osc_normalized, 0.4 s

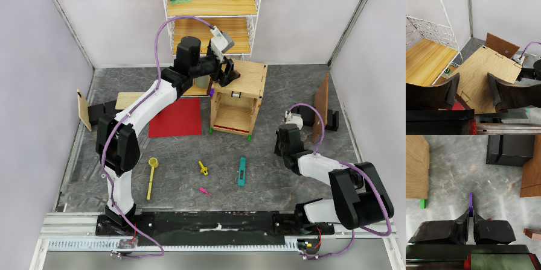R 300 -268 19, 74 -11 -66, -15 -99 -1, 8. L 457 -67 289, 47 -86 -21, -88 -47 -4, 69. Camera -189 12 955, 50 2 -87, 0 -100 -3

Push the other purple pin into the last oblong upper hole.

[-0.013, 0.007, 0.126, -0.006, 0.020, -0.020, 1.00, 0.001, 0.001, 0.001, 0.000, 0.000, 0.000, -0.69]
